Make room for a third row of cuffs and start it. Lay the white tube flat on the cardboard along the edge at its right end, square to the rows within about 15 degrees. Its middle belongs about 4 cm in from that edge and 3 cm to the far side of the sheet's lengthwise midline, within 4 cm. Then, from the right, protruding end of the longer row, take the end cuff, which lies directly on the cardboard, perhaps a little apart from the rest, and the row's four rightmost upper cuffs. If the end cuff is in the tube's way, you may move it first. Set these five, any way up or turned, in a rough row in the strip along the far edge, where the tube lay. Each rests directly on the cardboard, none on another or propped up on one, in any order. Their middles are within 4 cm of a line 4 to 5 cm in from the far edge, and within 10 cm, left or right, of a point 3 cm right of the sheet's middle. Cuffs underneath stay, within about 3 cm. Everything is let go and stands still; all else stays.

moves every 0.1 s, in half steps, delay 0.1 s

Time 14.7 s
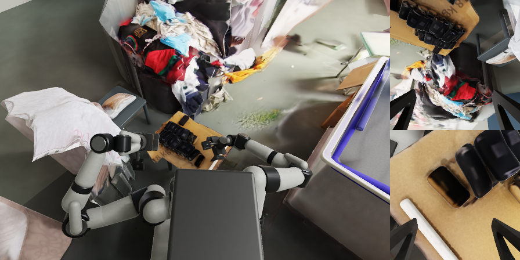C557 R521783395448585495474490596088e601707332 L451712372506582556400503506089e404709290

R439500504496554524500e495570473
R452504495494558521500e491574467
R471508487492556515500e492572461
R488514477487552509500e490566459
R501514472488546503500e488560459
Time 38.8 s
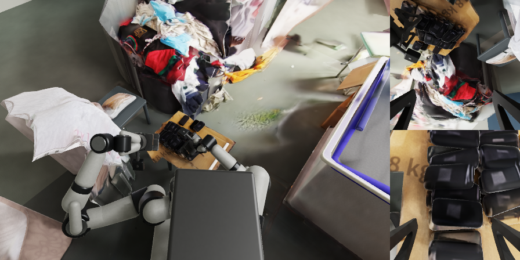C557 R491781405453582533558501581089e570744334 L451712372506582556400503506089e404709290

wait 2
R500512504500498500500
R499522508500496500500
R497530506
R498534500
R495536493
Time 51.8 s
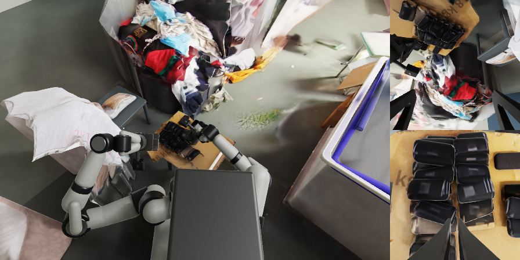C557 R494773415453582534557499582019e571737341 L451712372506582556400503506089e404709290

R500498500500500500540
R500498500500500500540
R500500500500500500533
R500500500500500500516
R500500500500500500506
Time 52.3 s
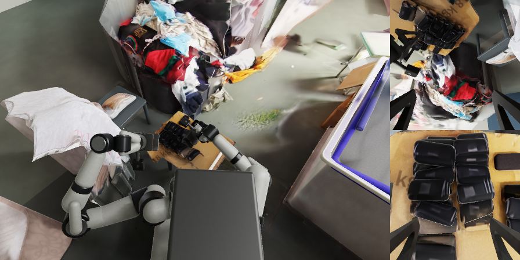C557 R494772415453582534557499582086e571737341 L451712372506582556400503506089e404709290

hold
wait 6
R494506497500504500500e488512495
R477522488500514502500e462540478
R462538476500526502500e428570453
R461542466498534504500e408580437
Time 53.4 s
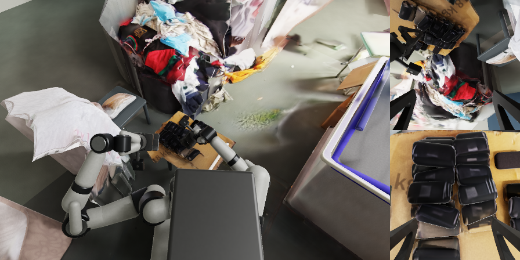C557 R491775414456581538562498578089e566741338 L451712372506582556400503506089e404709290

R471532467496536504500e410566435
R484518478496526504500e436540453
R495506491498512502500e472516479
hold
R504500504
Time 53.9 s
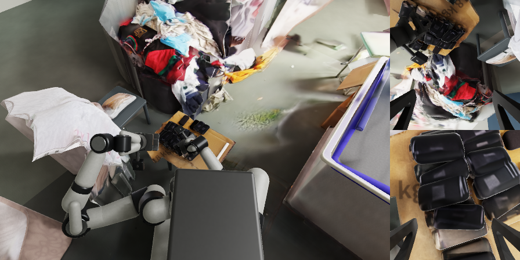C557 R486781408463582544577501564089e551753327 L451712372506582556400503506089e404709290

R504500504
hold
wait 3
R500512500
R500524500500502500500
R500530500
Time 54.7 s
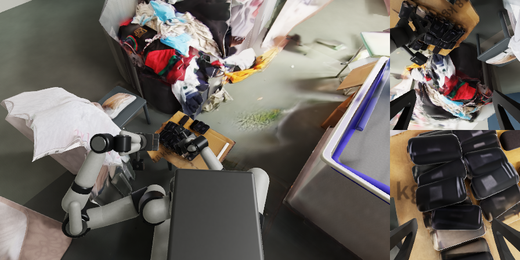C557 R486781409463582544577500564089e551753327 L451712372506582556400503506089e404709290

R502534500500504500500
R504534500
R504536500500504498500
R504524500
R502518500
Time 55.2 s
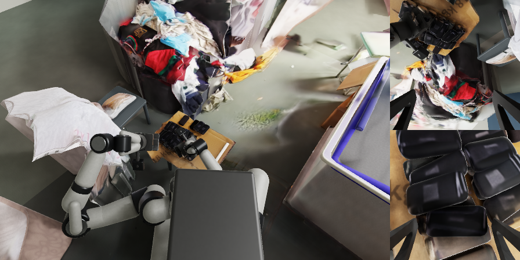C557 R486788409464582545578501562089e551754325 L451712372506582556400503506089e404709290

R502514502
R502512500500502500460
R502508498500502500460
R502504500500502500460
R502504500500500500460
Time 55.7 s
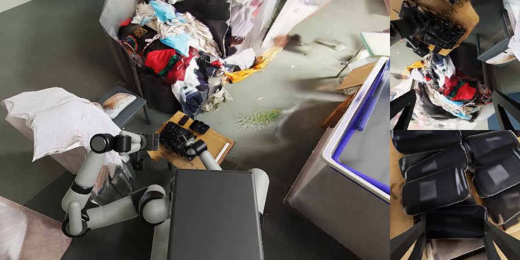C557 R486790409464582545579501561063e551755325 L451712372506582556400503506089e404709290

R502504500502500498460
R502502500502500500460
R502484498
R502468496
R504440496
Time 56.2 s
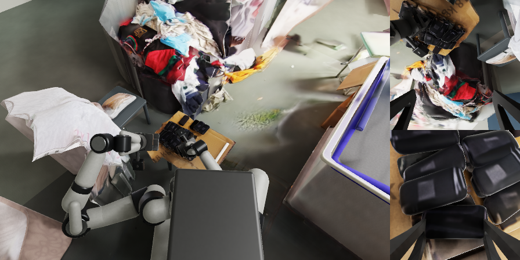C557 R487789409464581546579500561063e551755325 L451712372506582556400503506089e404709290

R505424494
R530418521
R556424546
R545456537
R511486507
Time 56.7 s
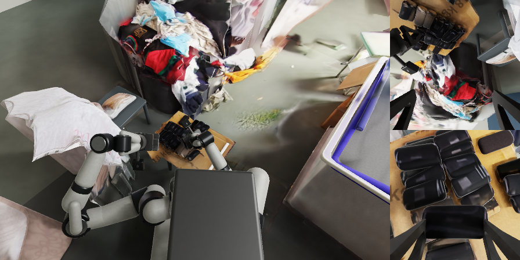C557 R496773414465581547580499560063e553752330 L451712372506582556400503506089e404709290

R491504489
R491502491
R491502491
R491500491
R495502493
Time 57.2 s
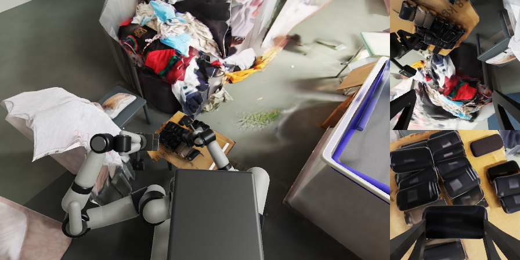C557 R496772415466581547580499560063e555751331 L451712372506582556400503506089e404709290

hold
hold
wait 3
R502502504e502496504
R505512515500496500490e515490510
R517522534502490500490e532482517
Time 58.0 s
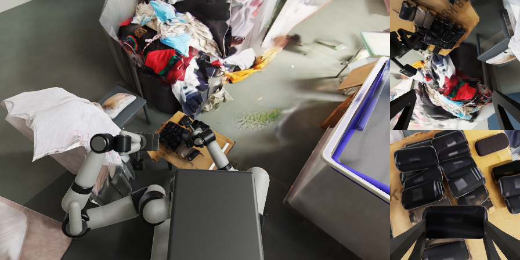C557 R495773414463581545579501562063e556750332 L451712372506582556400503506089e404709290

R533534550502486500490e550472525
R554534566504484498490e562462528
R575530572504484496490e567452531
R591520573506482497490e569446529
R604508571505482494490e568442527
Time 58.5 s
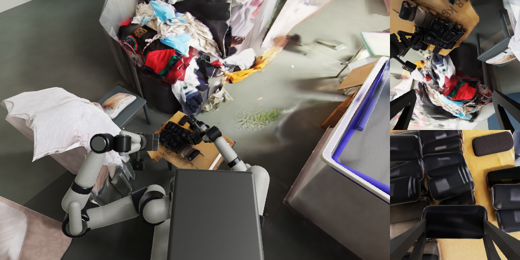C557 R503782424454580538567504574063e568743337 L451712372506582556400503506089e404709290

R608500563503482492490e560442522
R601490554505484494490e551446517
R586484543505490494490e541456512
R560486528503494494490e525470507
R526490517e510486505
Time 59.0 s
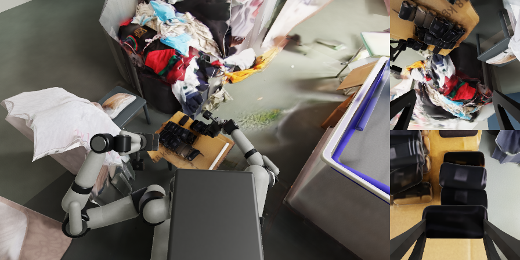C557 R524783435452582531556502583063e580731341 L451712372506582556400503506089e404709290

R507492511
R505494509
R505494509
R505494509
R505494509
R505494509
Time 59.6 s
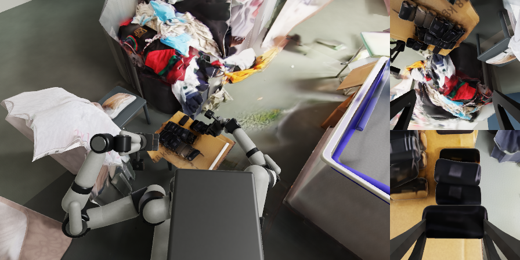C557 R526782435452582531555501583063e581730341 L451712372506582556400503506089e404709290

R505496507
R504498504
hold
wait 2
R502512500
R500524500
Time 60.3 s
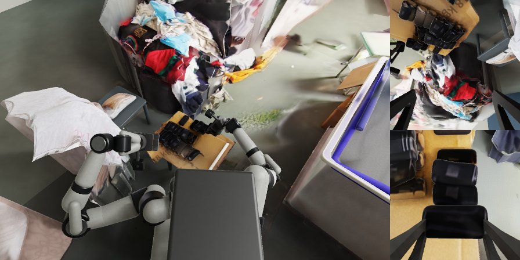C557 R527782436452582532555500583063e581730342 L451712372506582556400503506089e404709290

R498532498
R496532498
R496534496500502502490
R496534498
R496534498
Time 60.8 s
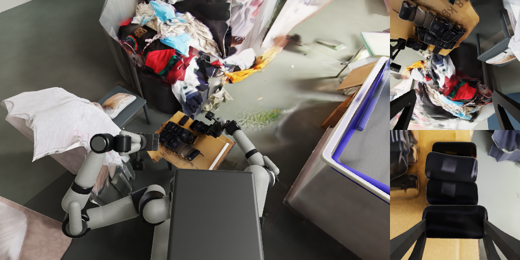C557 R527788437452582532556500583063e580731341 L451712372506582556400503506089e404709290

R498534498
R498526498
R496522498
R496512500500502500522
R496506500500502500522
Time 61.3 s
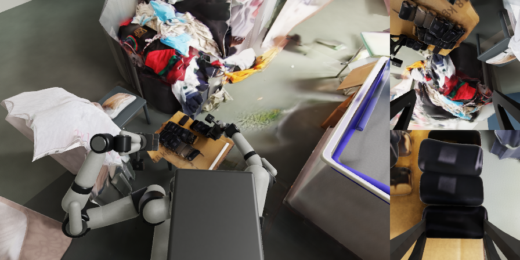C557 R527794437452582532556500583064e578733341 L451712372506582556400503506089e404709290

R496502498500500500519
hold
R498504498
R500504498
hold
R498478498
R498452498
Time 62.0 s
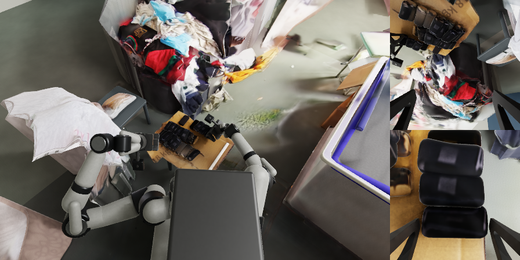C557 R527794437452582533556500583083e578733341 L451712372506582556400503506089e404709290

R489442487503484494477
R486448475503470486477
R481462464502462482488
R485470466504464480500
R487470471504464480500
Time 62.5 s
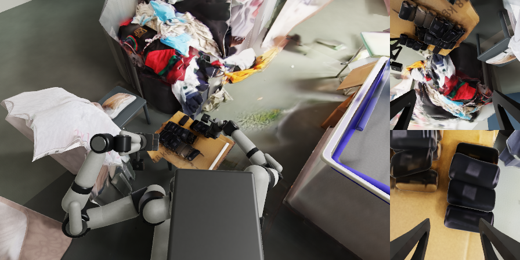C557 R523784431455585525539494592059e583726342 L451712372506582556400503506089e404709290

R485470468504462482500
R485468470506462482500
R485470468506462480500
R490480481501478488500
R496488496500492496500
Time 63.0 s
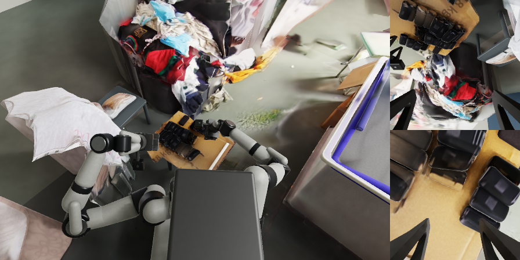C557 R519778423462591516508487599059e587717344 L451712372506582556400503506089e404709290

R500496498
hold
hold
hold
R492498495500492498500e500496502
R466498479505470490500e493488509
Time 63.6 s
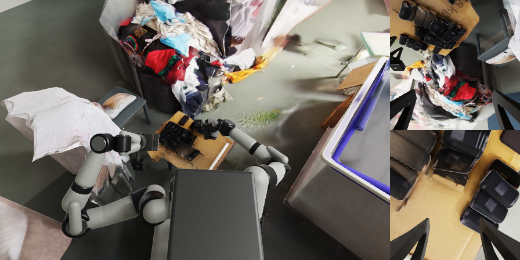C557 R518777423463592515506486599059e587715345 L451712372506582556400503506089e404709290

R434500453508444481500e482476518
R421506430511422471500e475468526
R426508420512410463500e469462527
R454514417513410455500e469458527
R481518426511420453500e472460521
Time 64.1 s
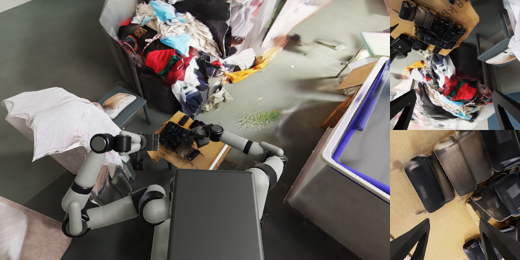C557 R505780407481598505445486582059e583709349 L451712372506582556400503506089e404709290

R502516444510436459500e476468516
R505508470507460473500e485478511
R503502490503484488500e491490505
hold
hold
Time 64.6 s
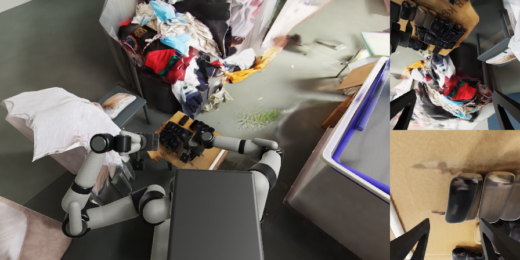C557 R504783397504600508416499554059e578703352 L451712372506582556400503506089e404709290

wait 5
R498512500
R498522500500498500500
R498530496
R497532494498496502500
R497534494
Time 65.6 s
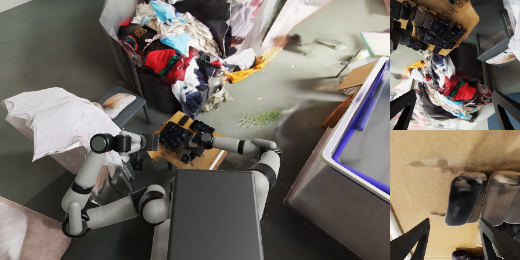C557 R505787397506600508415501552059e577704352 L451712372506582556400503506089e404709290

R496526498
R494520497
R494518495
R496512496500500502460
R496508496500500502460
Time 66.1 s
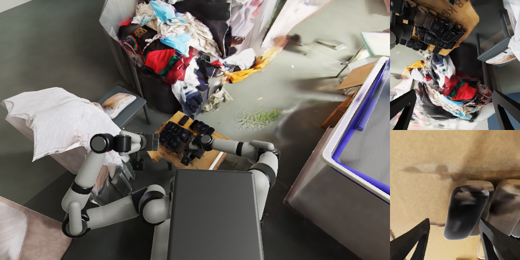C557 R505792397506600508414501552052e576707352 L451712372506582556400503506089e404709290

R496502500500500502460
R496502500500500502475
R496502498500500502477
R496502498500500502477
R498502498500500502477
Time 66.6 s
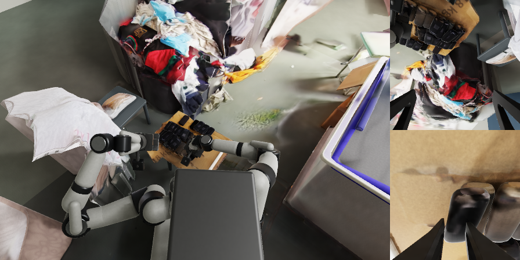C557 R505793397505600508414501551024e576707352 L451712372506582556400503506089e404709290

R498470500
R498440500
R526428525
R556426560
R556458548
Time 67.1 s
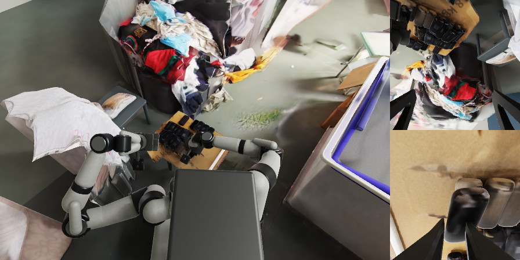C557 R505783398502600507413499549024e578703352 L451712372506582556400503506089e404709290

R528488517
R501500494
R497502492
R501502492
R501502494
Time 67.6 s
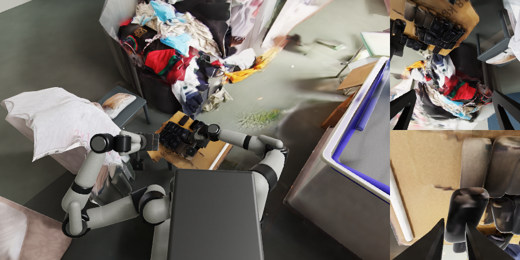C557 R511779404504599509414499552024e581699351 L451712372506582556400503506089e404709290

R500500496
R500500496
hold
hold
hold
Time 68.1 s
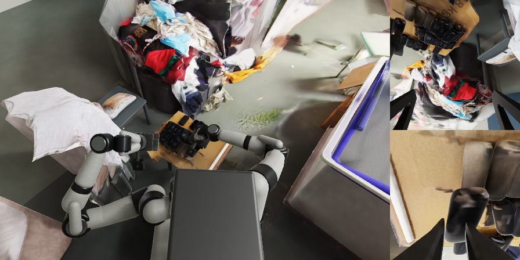C557 R511779403505600508414500551024e581699351 L451712372506582556400503506089e404709290

R507502511e498502502
R522506540504502498490e496504504
R545514573506504499490e493508505
R567514599506504499490e491510507
R583518599504506500490e491512507
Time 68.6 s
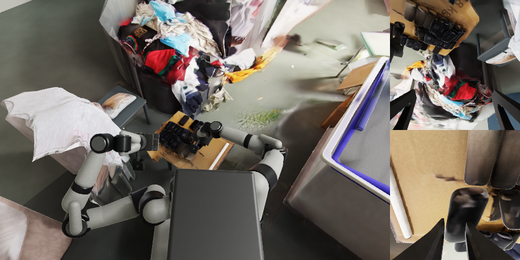C557 R515781409506600508414501551024e580700352 L451712372506582556400503506089e404709290

R588524583502506502490e491512507
R582528560500506502490e491512505
R568524541498504502490e491510505
R538514522e494508503
R511504511e498504502
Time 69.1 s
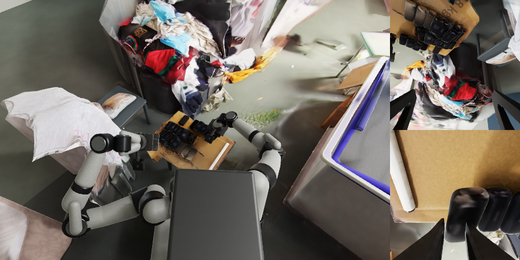C557 R538787427506600507417502556024e579702353 L451712372506582556400503506089e404709290

R497498508
R497496508
R497496508
R499496508
R501496508
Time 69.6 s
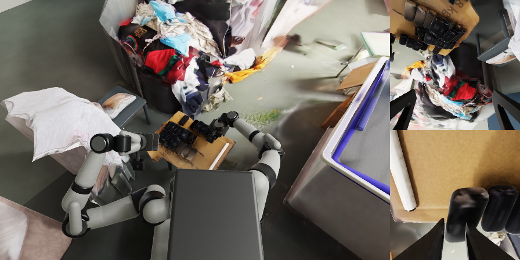C557 R539788427506600506417502555024e578703353 L451712372506582556400503506089e404709290

R499496506
hold
hold
R498512502
R498524502
R498532498498502500490
